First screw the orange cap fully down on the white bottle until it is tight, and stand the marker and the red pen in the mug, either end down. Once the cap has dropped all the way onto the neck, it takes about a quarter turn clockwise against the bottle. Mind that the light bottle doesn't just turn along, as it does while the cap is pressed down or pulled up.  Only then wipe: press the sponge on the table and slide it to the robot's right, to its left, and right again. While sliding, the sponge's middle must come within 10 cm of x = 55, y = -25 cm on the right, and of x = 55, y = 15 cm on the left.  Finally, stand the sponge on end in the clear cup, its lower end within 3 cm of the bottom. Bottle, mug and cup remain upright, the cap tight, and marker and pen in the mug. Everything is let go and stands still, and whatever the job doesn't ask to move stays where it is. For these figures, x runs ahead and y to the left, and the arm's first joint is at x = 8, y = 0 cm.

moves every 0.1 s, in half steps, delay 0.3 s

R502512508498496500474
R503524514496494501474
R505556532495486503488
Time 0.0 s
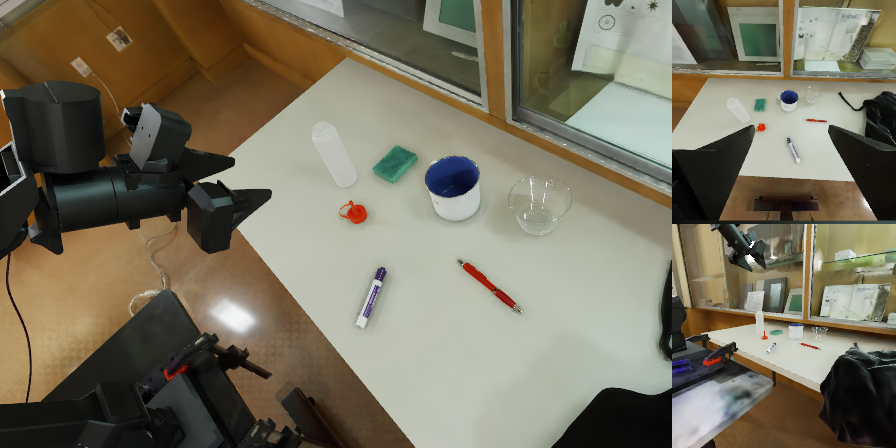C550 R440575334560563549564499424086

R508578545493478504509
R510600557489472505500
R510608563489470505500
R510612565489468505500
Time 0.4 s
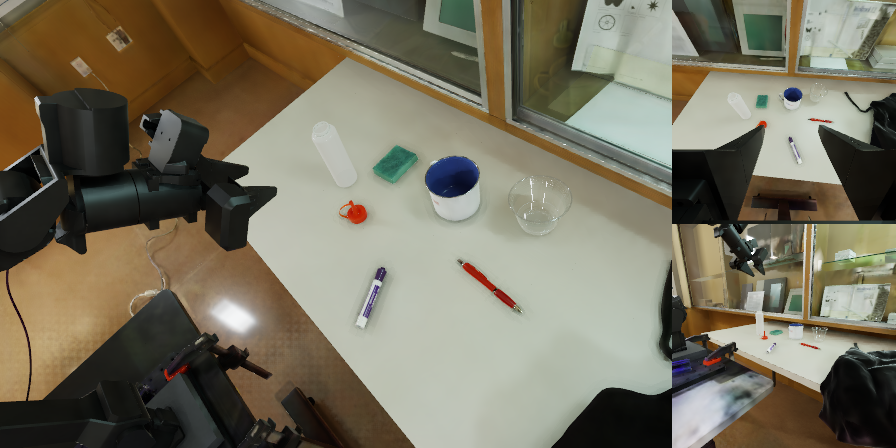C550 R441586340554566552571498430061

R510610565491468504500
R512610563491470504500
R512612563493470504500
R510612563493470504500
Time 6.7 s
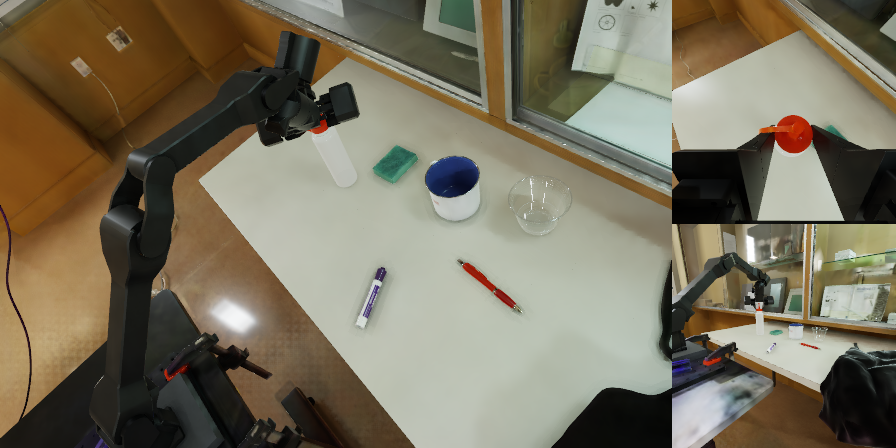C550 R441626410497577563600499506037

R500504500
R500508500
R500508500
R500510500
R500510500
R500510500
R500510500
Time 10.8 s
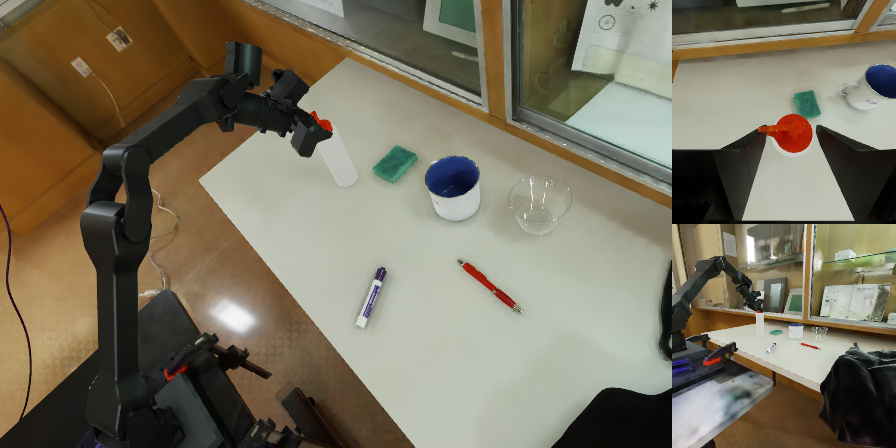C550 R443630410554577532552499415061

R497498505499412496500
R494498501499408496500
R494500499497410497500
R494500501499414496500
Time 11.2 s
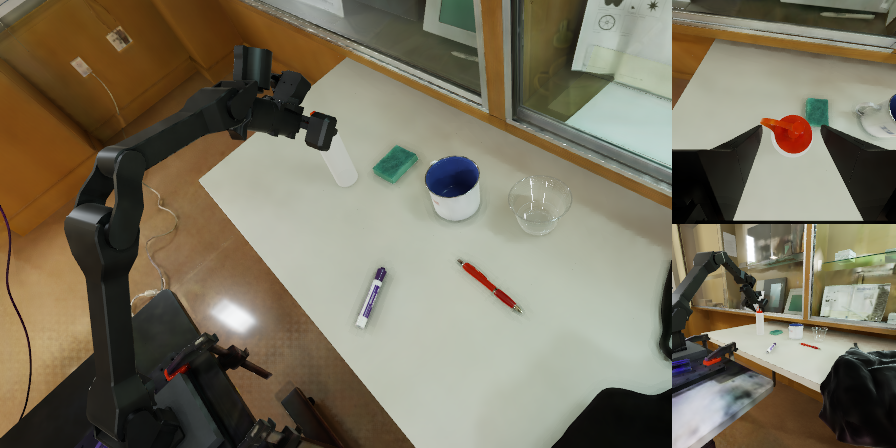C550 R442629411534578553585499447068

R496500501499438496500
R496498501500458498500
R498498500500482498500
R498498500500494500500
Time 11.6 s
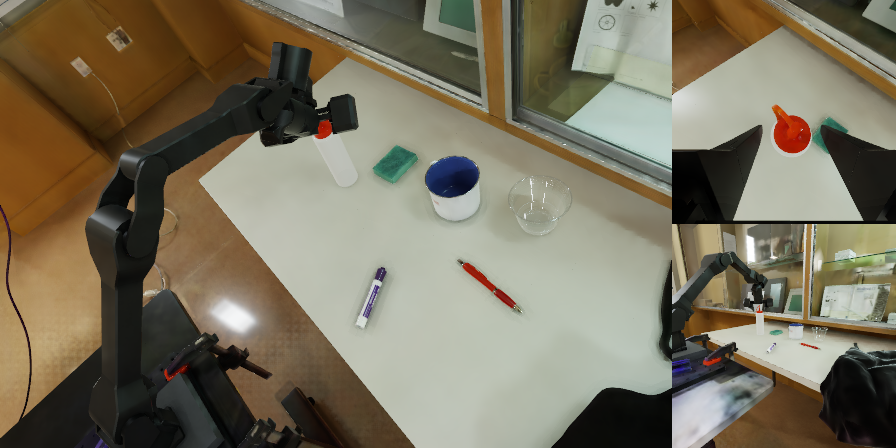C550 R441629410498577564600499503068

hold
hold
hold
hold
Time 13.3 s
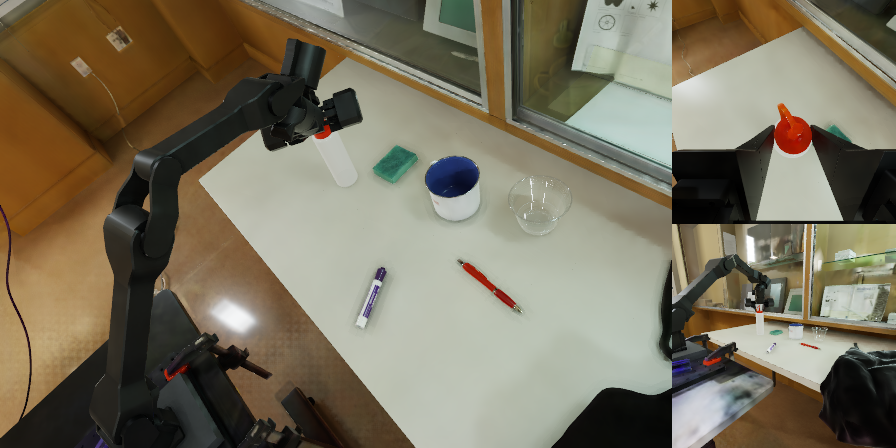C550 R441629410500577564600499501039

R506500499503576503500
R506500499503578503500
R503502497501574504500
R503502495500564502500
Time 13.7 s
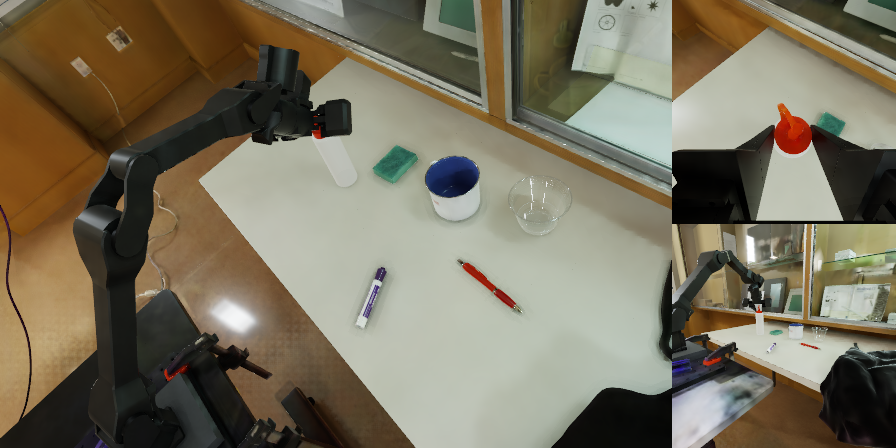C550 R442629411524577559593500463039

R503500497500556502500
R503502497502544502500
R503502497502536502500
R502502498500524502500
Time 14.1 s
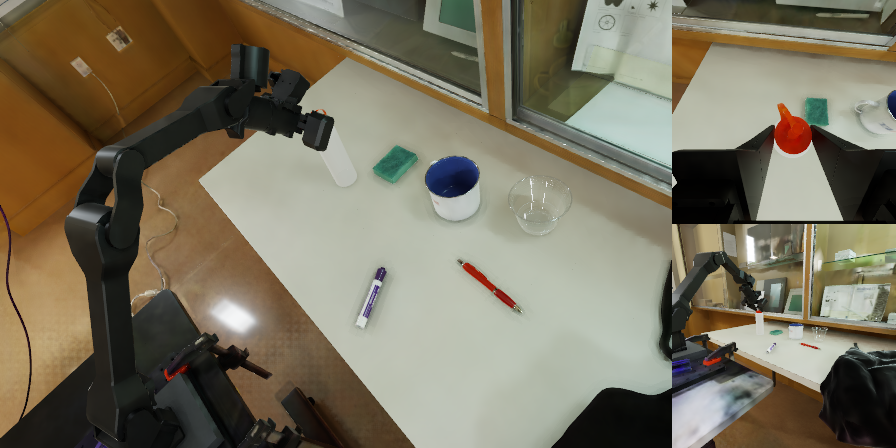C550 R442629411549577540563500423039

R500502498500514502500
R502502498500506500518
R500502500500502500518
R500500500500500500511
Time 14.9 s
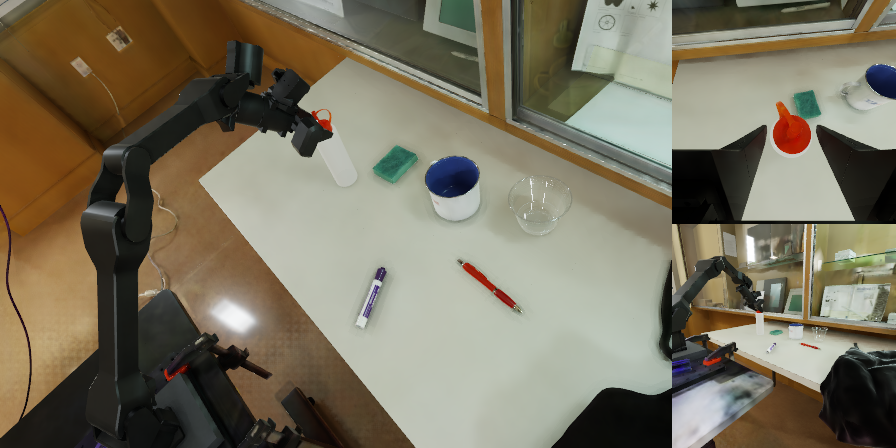C550 R443629410554578532551500414057

R500500500498488498510
R500500502500476498510
R498500502500448498506
R497498505499426496500
R497498503497412495500
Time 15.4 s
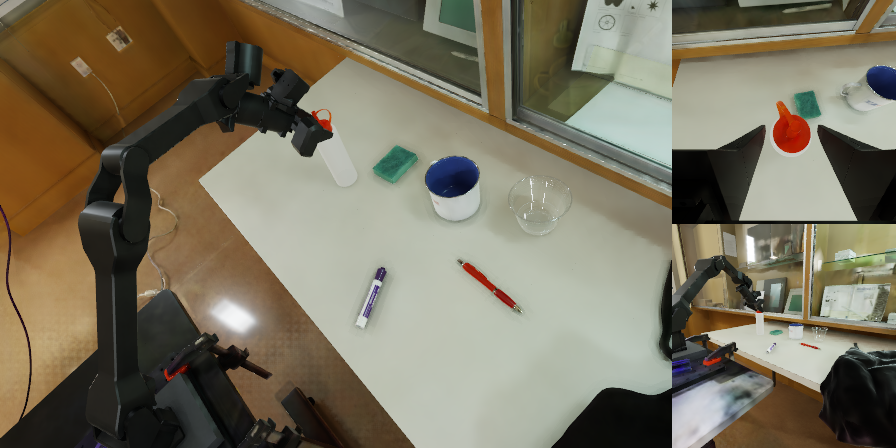C550 R443629410552577535557499418068

R495500503497408497500
R498498500497412497500
R494498501499414496500
R496500499499438496500
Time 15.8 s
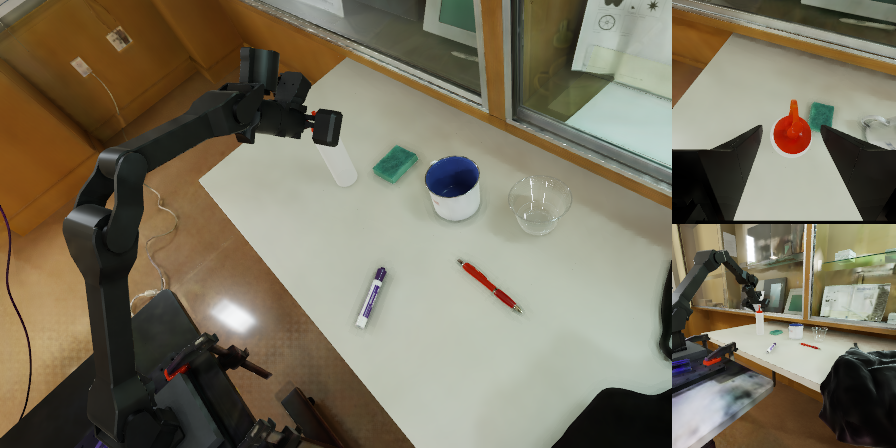C550 R442629410525578558592499461068

R496500499500458498500
R498500500500482500500
hold
hold
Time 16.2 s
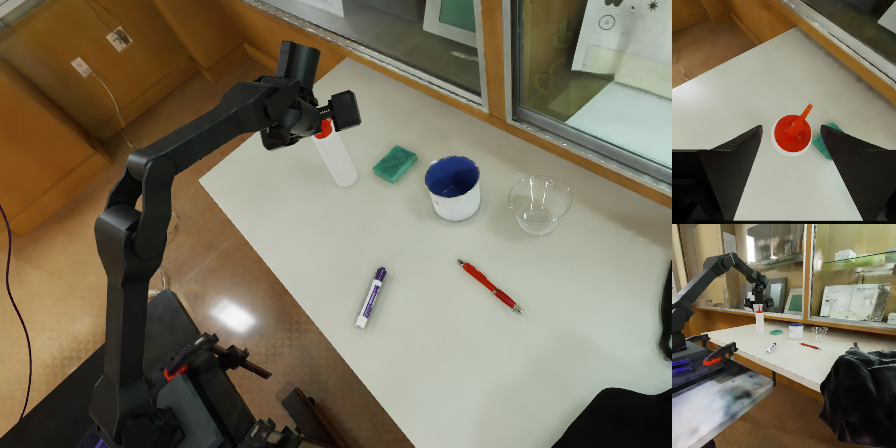C550 R441629410496577563600499507068

hold
hold
hold
hold
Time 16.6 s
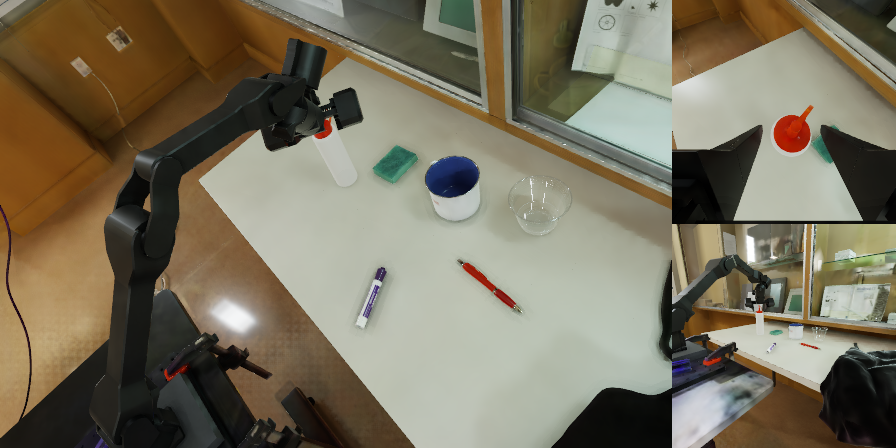C550 R441629410495577564600500508068

R498502502498500500480
R498502502498500500480
R498502500500500500479
R498498500500500500491
R500500500500500500493
R502498502500500500495
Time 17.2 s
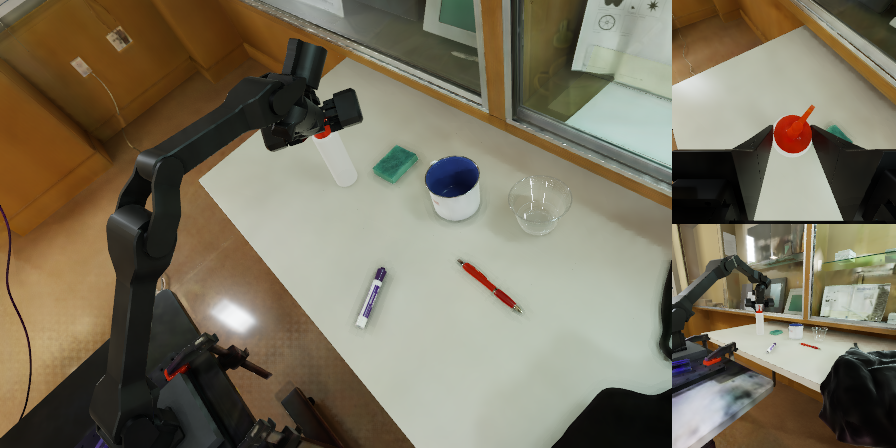C550 R441629410495577563600500508040

R500498502500500498495
R502498500500500500495
R500500500500508500505
R500498502502516500500
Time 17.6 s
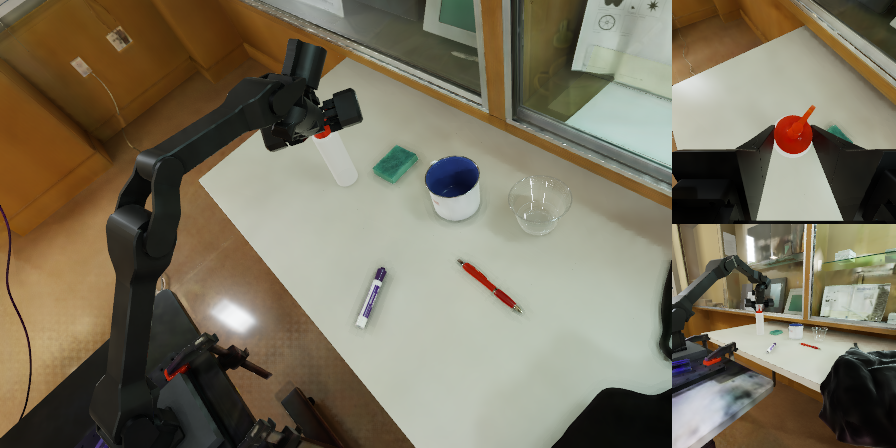C550 R441629410495578563600500508039

R502500500502534502500
R502498502500548502500
R504500501501566504500
R504502499503576503500
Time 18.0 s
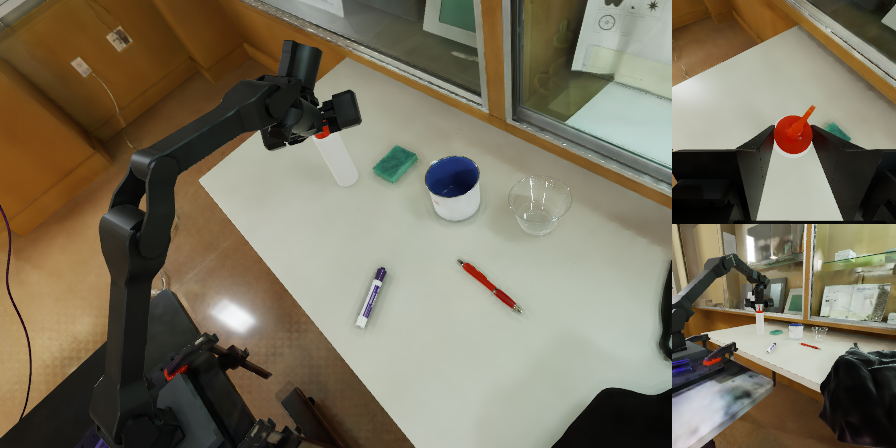C550 R441629410505577563600500492039

R503500497503578503500
R505500497502574502500
R505500497500564502500
R503502497501556504500
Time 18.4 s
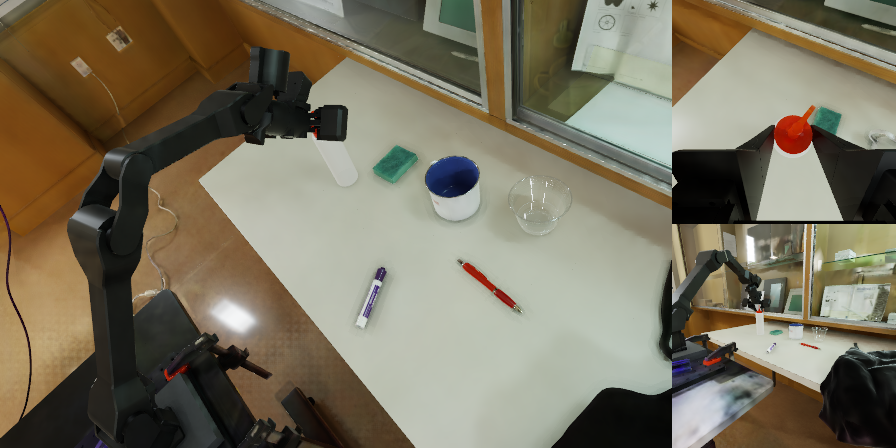C550 R442629411535577553583500445039

R503502497500544502500
R502502498500534502500
R500502498500522500500
R500500498500514500500
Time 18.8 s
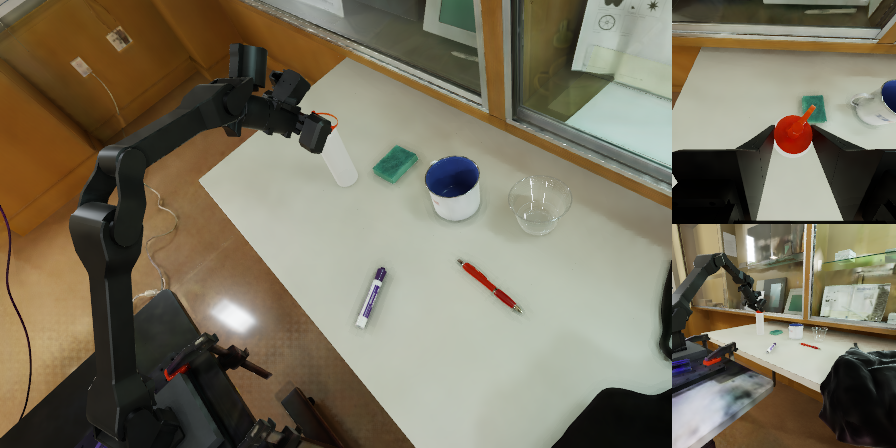C550 R443629411551578538560500420039

R502502498500506500518
R500500500500502500518
R500502500498500500511
hold
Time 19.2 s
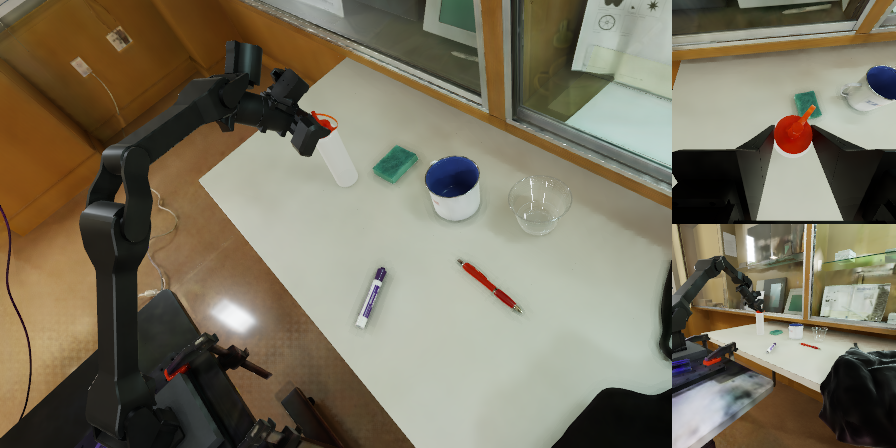C550 R443630410555577532551499414052

hold
hold
hold
R498502500500488500511
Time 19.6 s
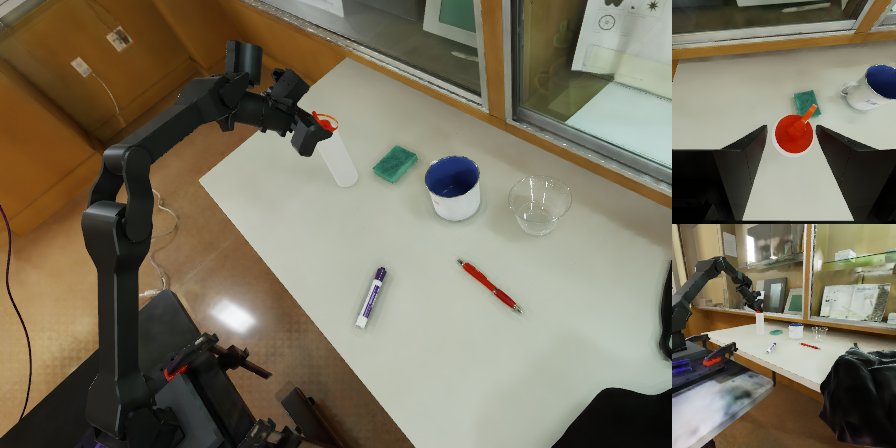C550 R443630410555578532551499414056

R498500502500476500511
R498500502498448498506
R498498502499426496500
R497498503499412494500
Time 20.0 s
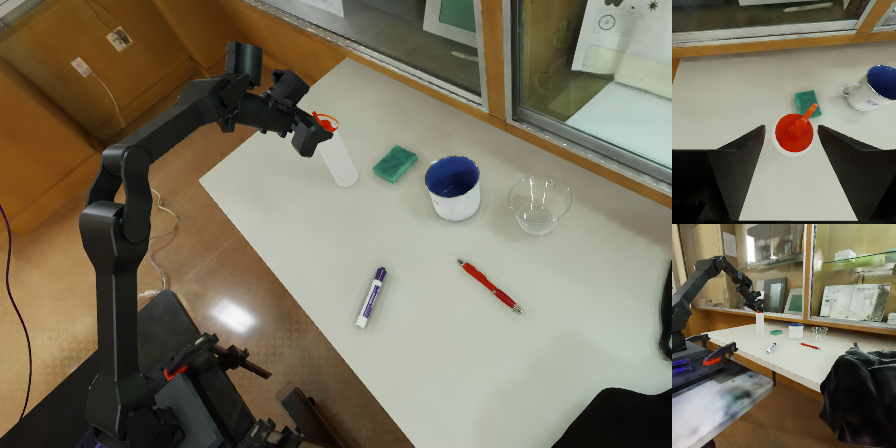C550 R442630410550578538561499421069

R495498503497410497500
R492498502497410497500
R494496499497414497500
R496500499498438498500
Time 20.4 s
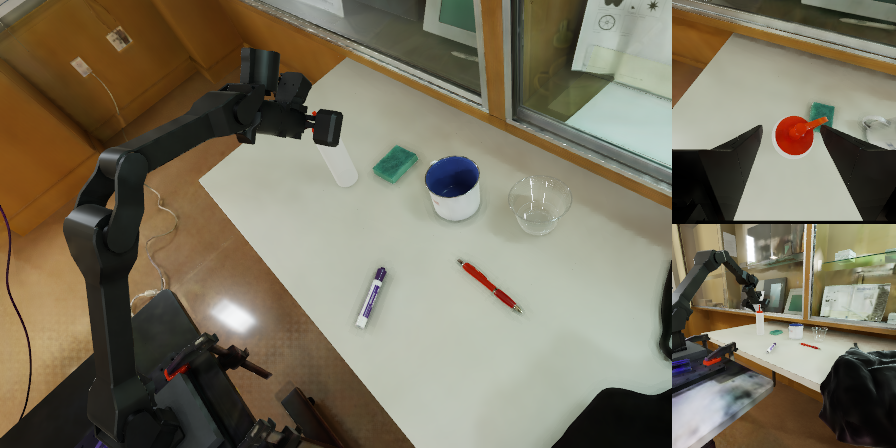C550 R442629411525577558592499461067

R498500498500458500500
R498500500500482500500
hold
hold
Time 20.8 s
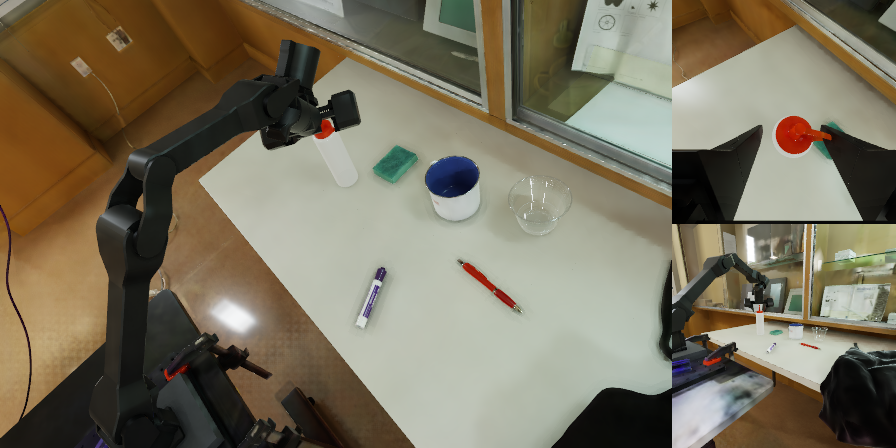C550 R441629410497577563600500505067

hold
hold
hold
hold
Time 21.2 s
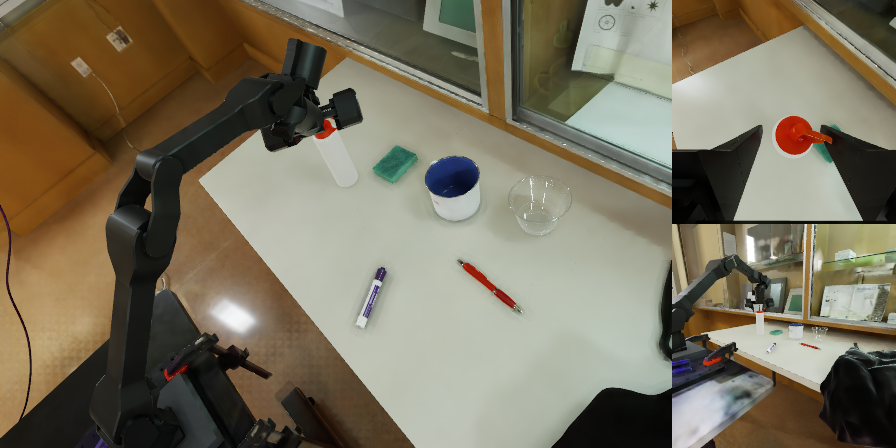C550 R441629410495578563600499508067

hold
R500502500500500500481
R502500498500500500481
R503500497500500500478
R500498500500500500491
R502500500500500500493
R500500500500500500495
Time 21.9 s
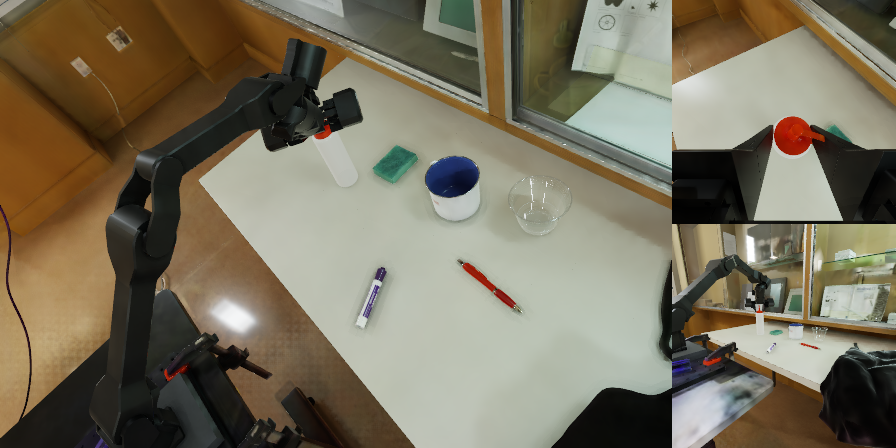C550 R441629410495578563600500508040

R502498500500500500495
R500500500500500500495
R500500500500508500505
R500500500500514500500
R504500499502534502500
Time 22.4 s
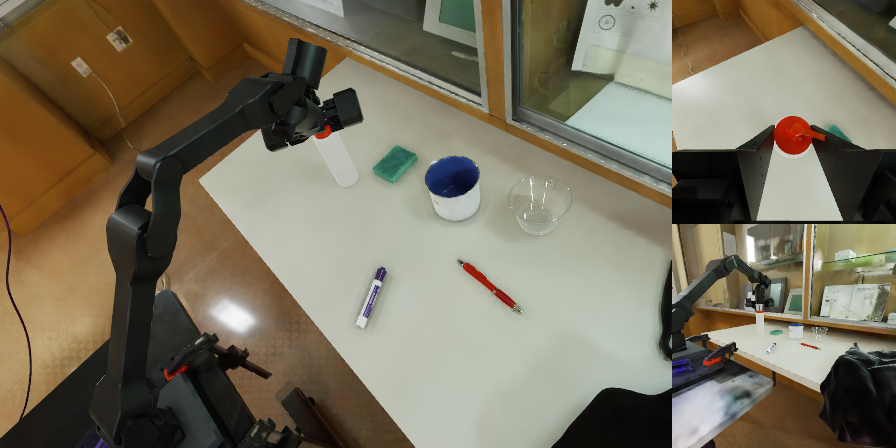C550 R441629410495578563600500508038

R502500500503550503500
R504500501503568503500
R504498501501576504500
R504502499501576504500
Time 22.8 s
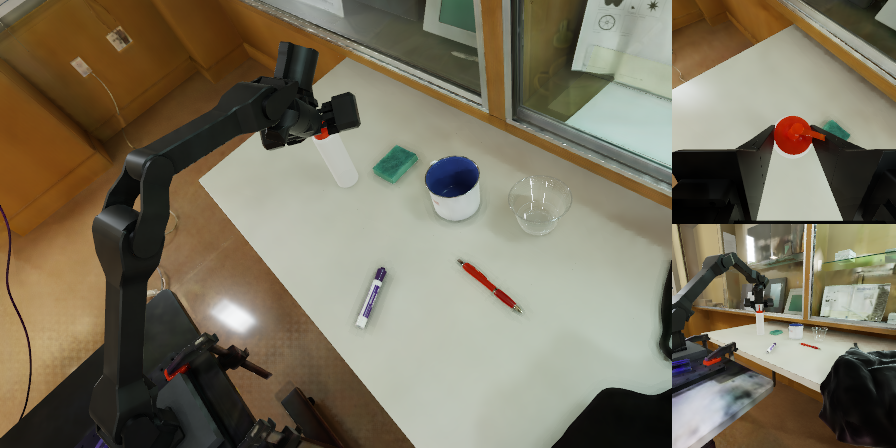C550 R442629410508577563599500487038

R505502497500574502500
R505500497502566502500
R505500495502558502500
R501502496500544502500
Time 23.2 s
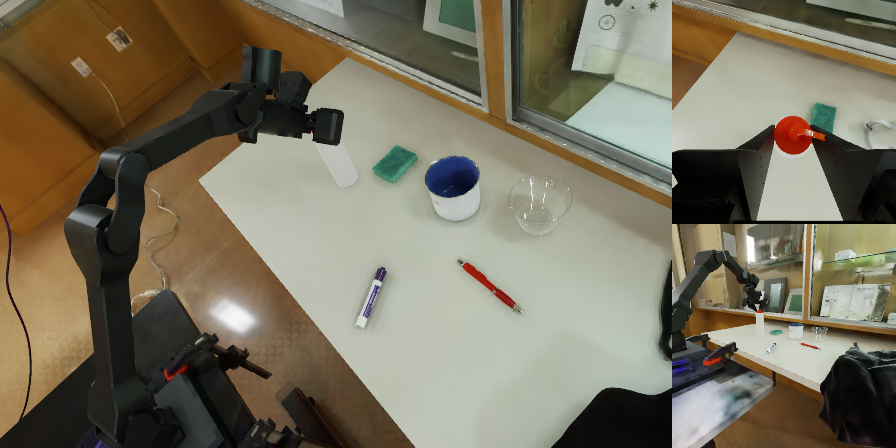C550 R442629411538578550580500440038

R502500498500536502500
R502500498500522502500
R502502498500514500500
R500502500500506500518
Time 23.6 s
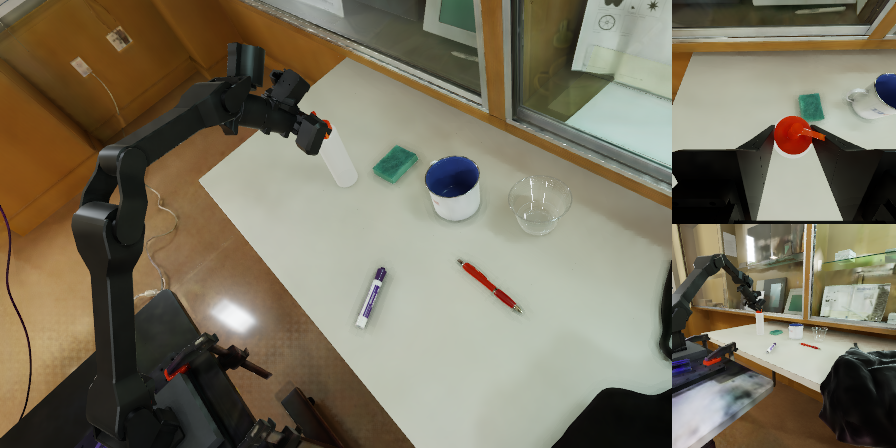C550 R443629410553578534554499416038

R500500500500502500518
R500502500500500500511
hold
hold
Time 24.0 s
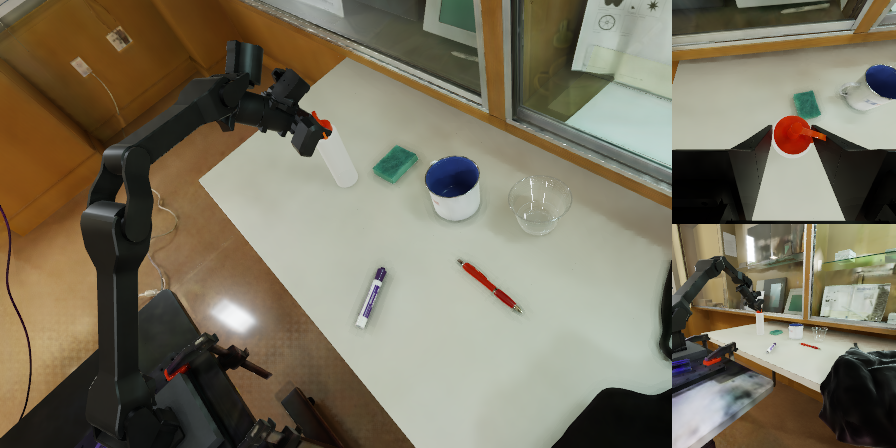C550 R443630410555578532551500414058

hold
hold
hold
hold
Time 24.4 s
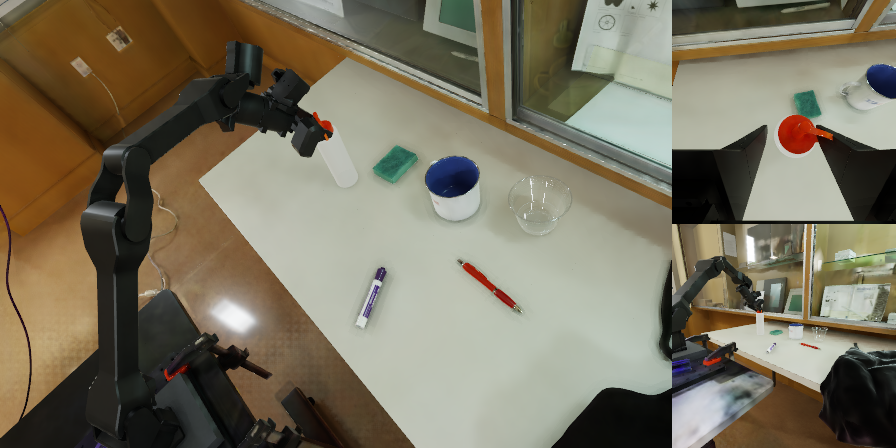C550 R443630410555577532551500414056

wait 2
R490486494
R482472485
R477462460486496503500
R476462436477490505500
R499500410459482509486
R522542395448476513486
R538566385443474521500
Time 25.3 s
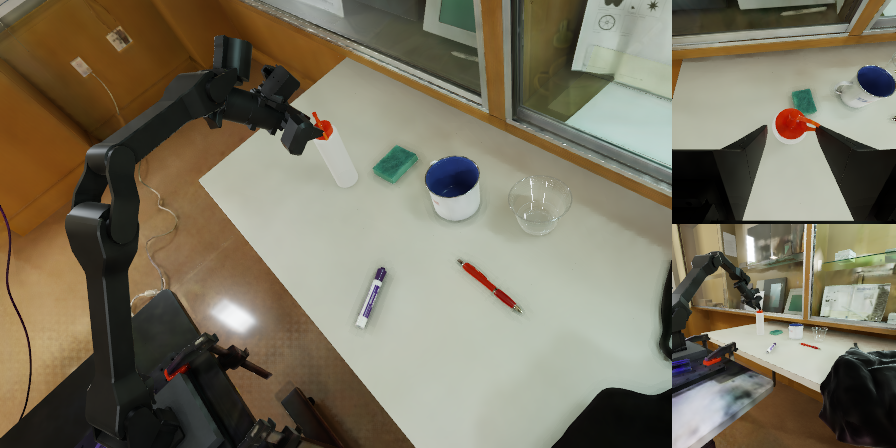C550 R438623403552581526553493416056

R538572385446474526500
R538572385450474533500
R538574383453476537500
R538570385460478542500
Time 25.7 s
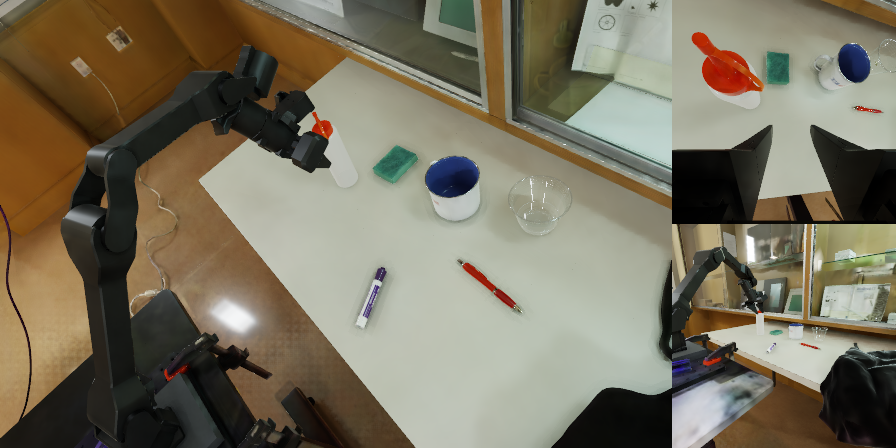C550 R444633381537593503569475433043

R536568386465480545500
R534564392473484547500
R533560399477486546500
R523542427487492534500
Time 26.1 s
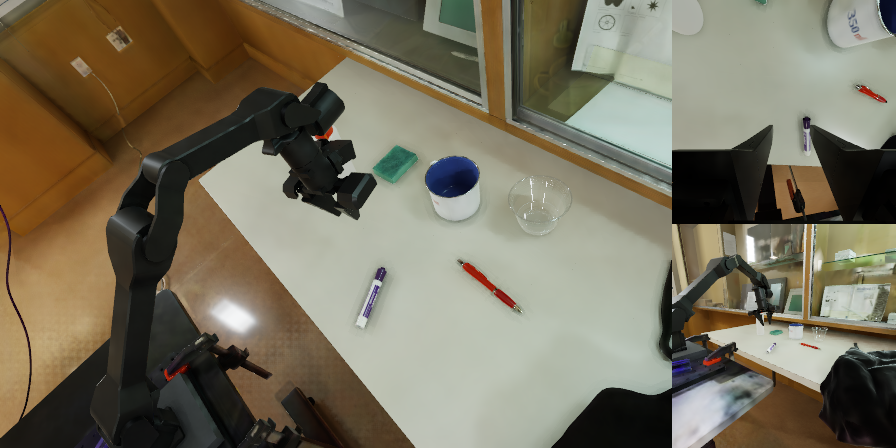C550 R452649354506597478587484453043

R512526452494496522500
R500510480498498511500
R501502494
hold
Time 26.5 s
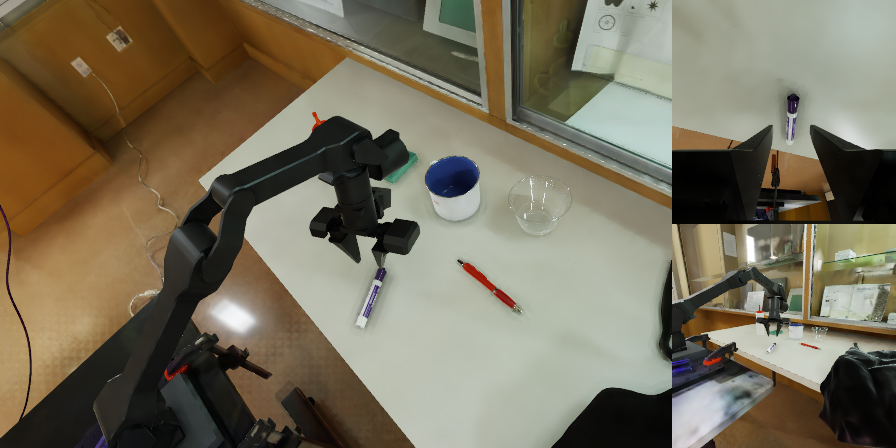C550 R455656341487594469591499458043

hold
hold
hold
hold
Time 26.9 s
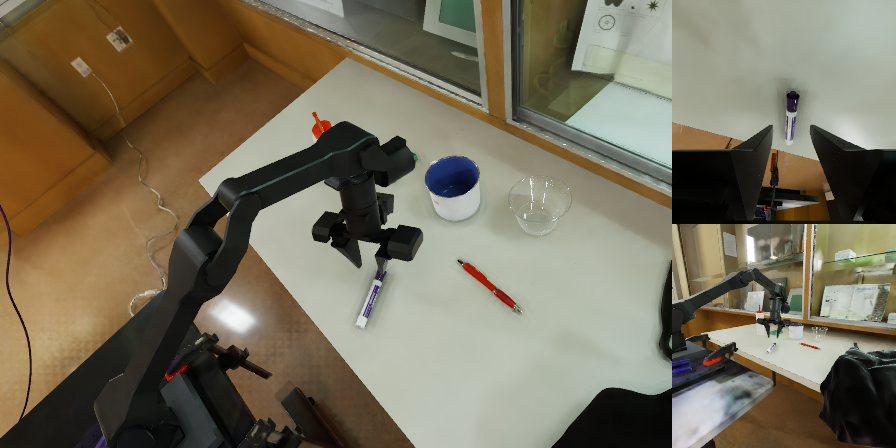C550 R455657341486594470591501459043

R502510500
R502518498
R501538496
R501554494
R501546494
R499532494498502500500
R500514498498502500466
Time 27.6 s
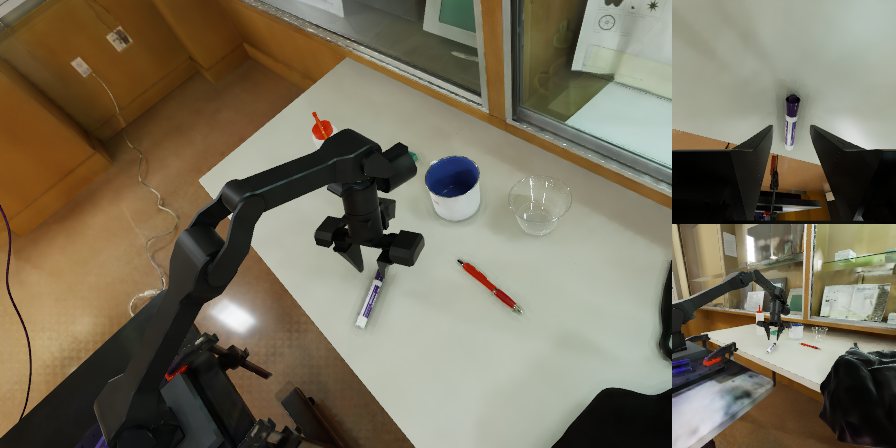C550 R455664340486594470591500458043

R500504498498502500466
R500500500500500500481
hold
hold
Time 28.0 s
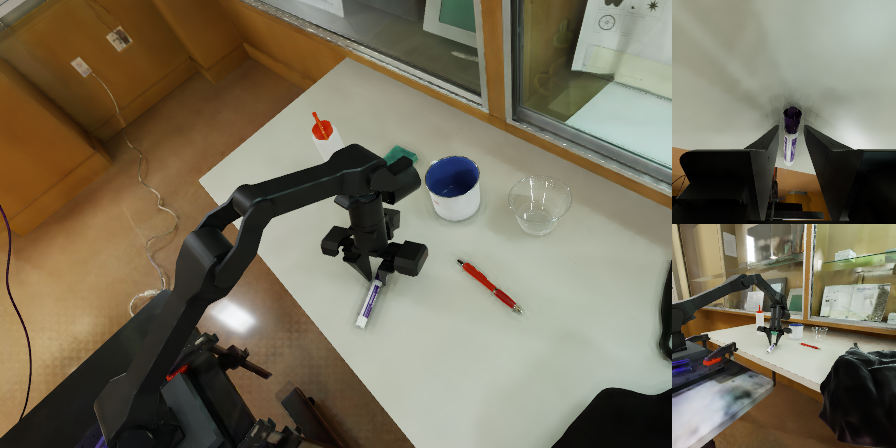C550 R455667339486594470591500457013

hold
R500500500500500500505
hold
hold
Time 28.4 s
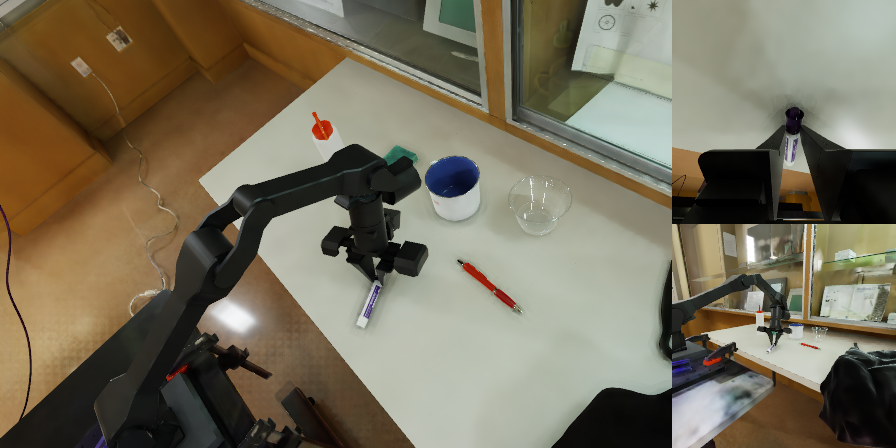C550 R455666339486594470590500457013

hold
R503468505507502494500
R508434510512504487500
R524422525527510472500
R535430537540516458500
R541436546552520450500
R546432549558520446500
R546430551560518448500
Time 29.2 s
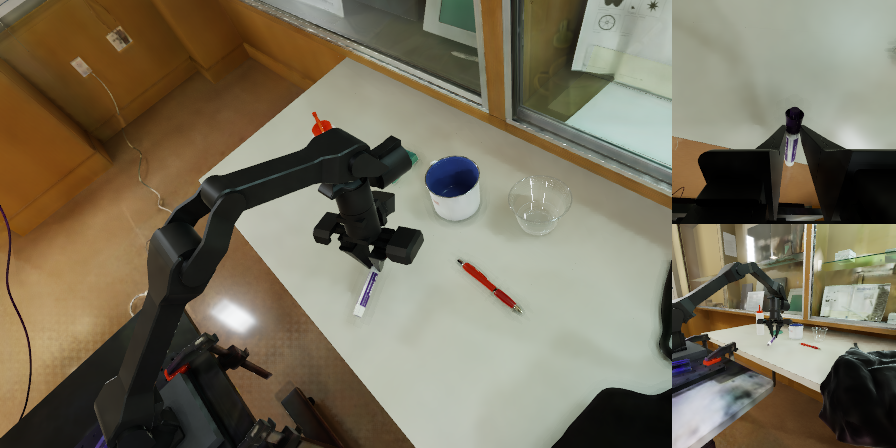C550 R461652345506599490586490449013

R546428551561516450500
R544428550561514452500
R544426550563512451500
R548426553564510453500
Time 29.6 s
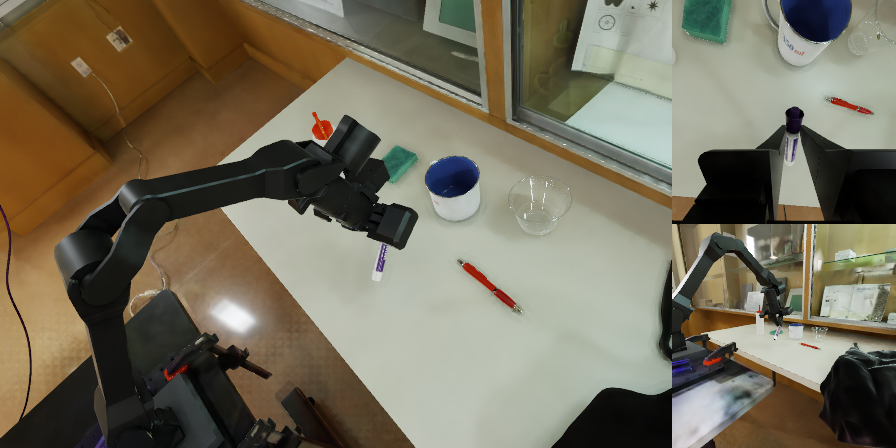C550 R469641354538590522575485435013

R553426556564508455500
R563438562553504464500
R572450568543500472500
R574466566525500482500
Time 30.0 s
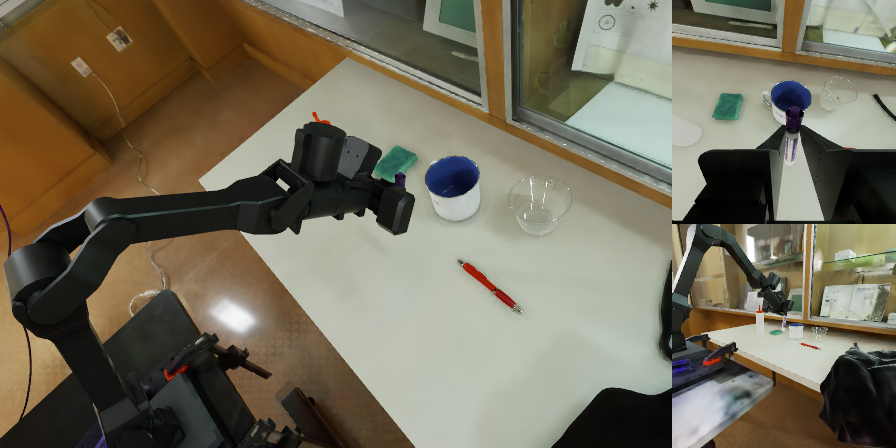C550 R481625367567551553565494424013

R568482559510500492500
R547494539
R528500525
R512500510
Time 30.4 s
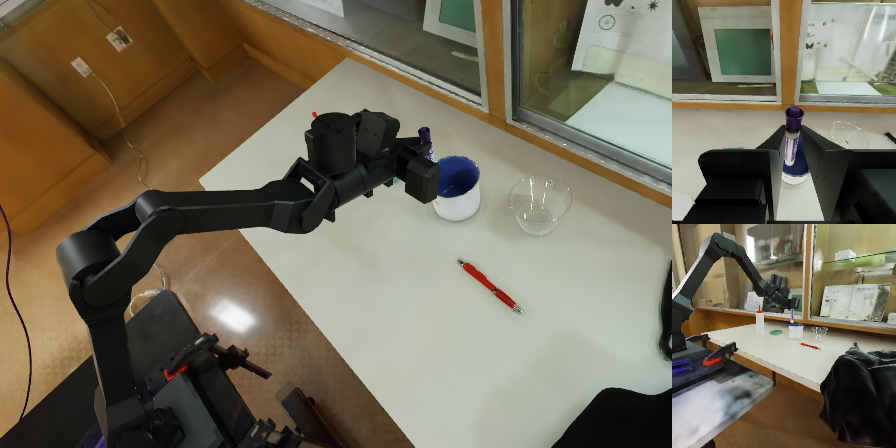C550 R495621379572536560564499423013

R505498503
hold
hold
R500512500
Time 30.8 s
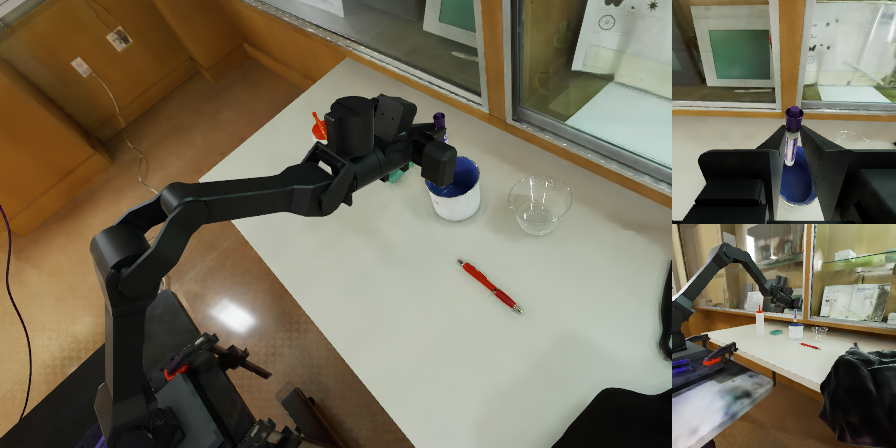C550 R497621381572536560564499423013

R498524502
R500554502
R500576502
R500588502
R502586500
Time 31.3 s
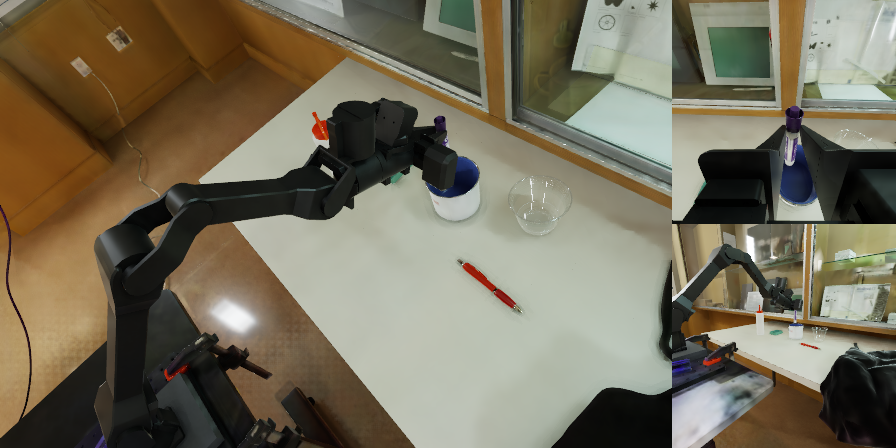C550 R498628381572535560564499423013

R502562500
R500540500
R500518500500500502521
R500504500500500500521
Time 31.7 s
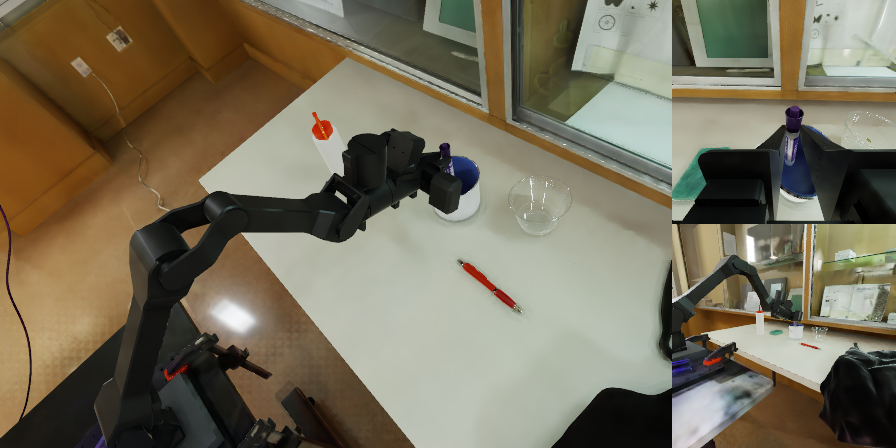C550 R497642381572536560564499423013

R500498500500500500513
hold
hold
hold
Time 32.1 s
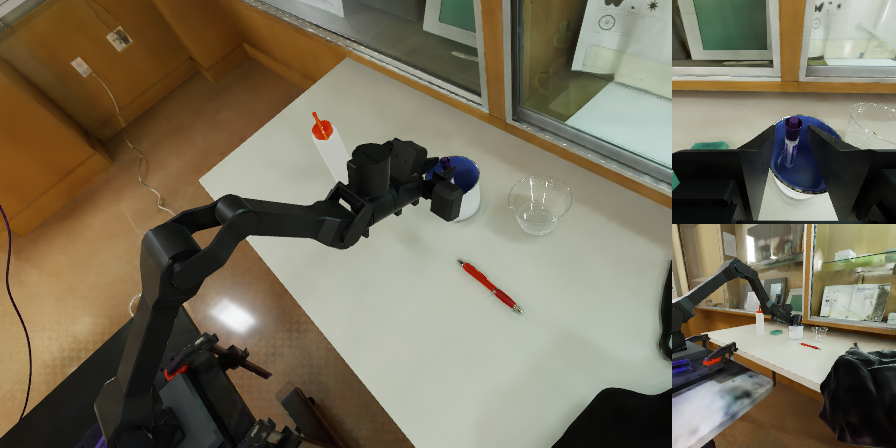C550 R497644381572536560564499423035

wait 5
R490490492
R478484482
R466476458503508514500
R458472438506516525500
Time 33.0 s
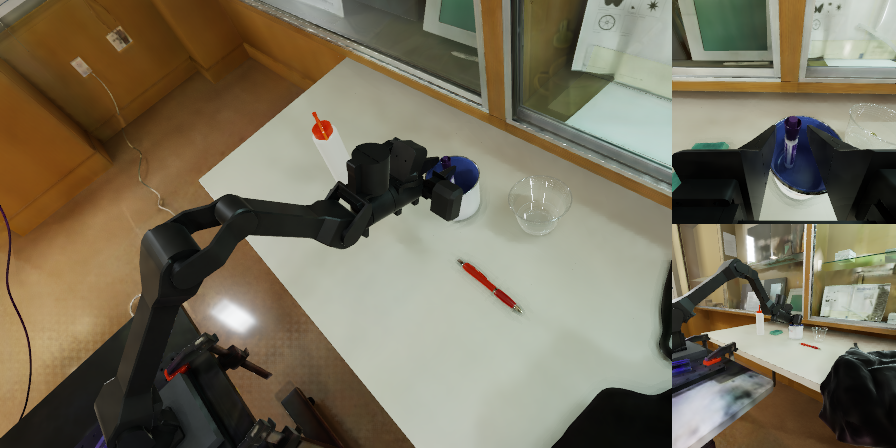C550 R497643380572536559564499423035

R476494429512530545500
R499520431515542560500
R514536432517554568500
R516538433515562566500
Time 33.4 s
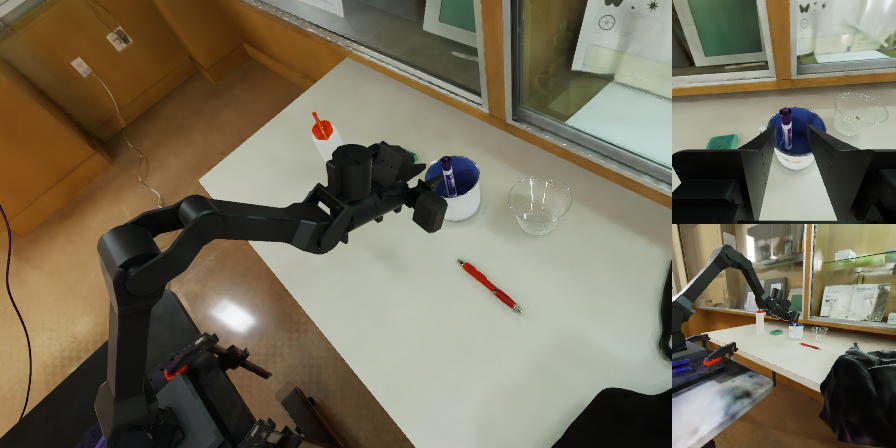C550 R490639368571549551550516415035

R518536435513566561500
R518538433510570557500
R518540435507574552500
R516542433504576548500
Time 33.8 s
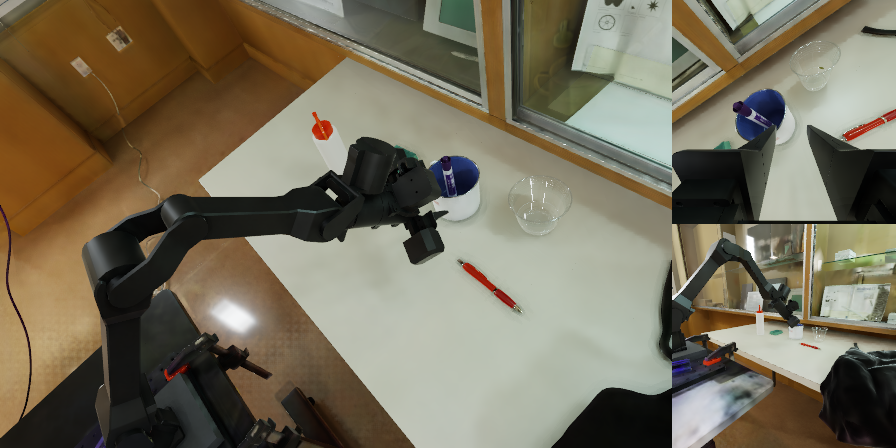C550 R493645357562572530505535406035

R517536437501574541500
R516532441499570535500
R509522459499550523500
R505514474499530513500
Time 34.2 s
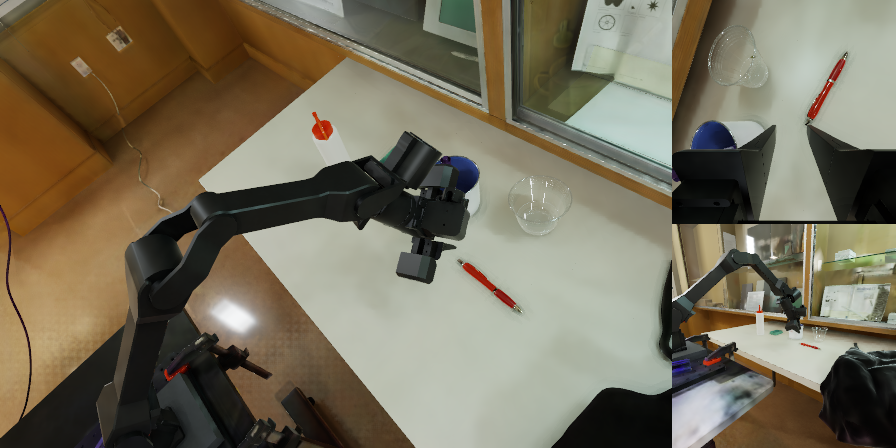C550 R496653344543590503446529421035

R504506489497512505500
R503502495
hold
hold
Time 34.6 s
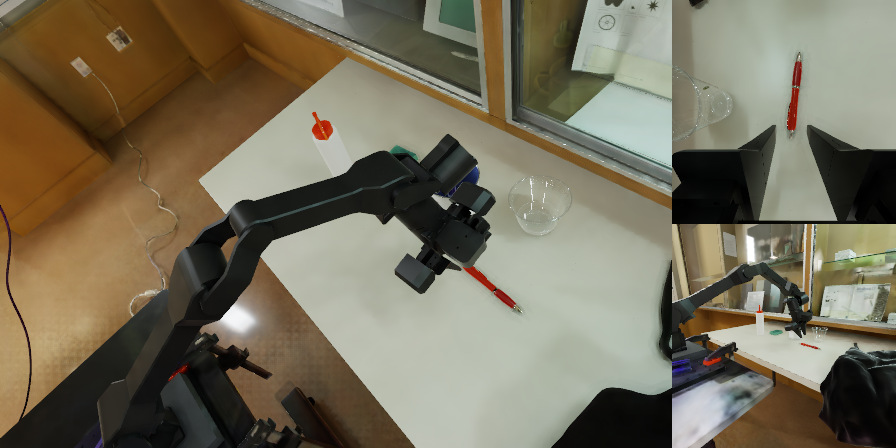C550 R498656337532594491425519437035

hold
R502510500
R504520499
R508540498
R510554500
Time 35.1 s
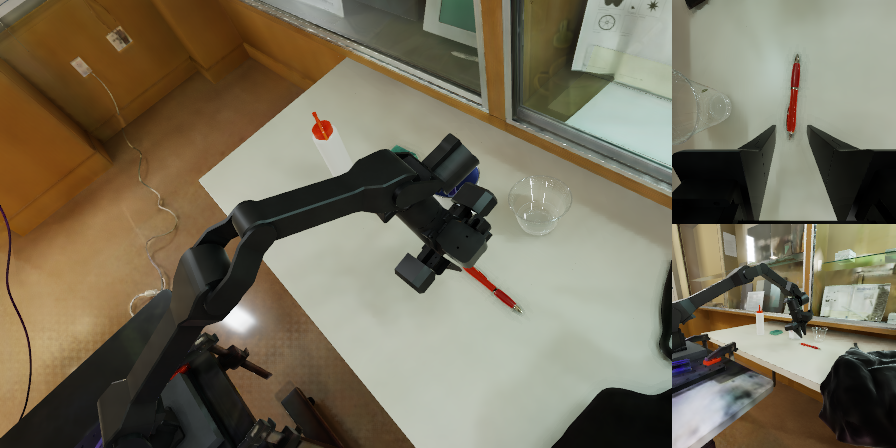C550 R498656337532594491425520437035

R510546498
R508530500
R504512501502500500477
R502504500502500500477
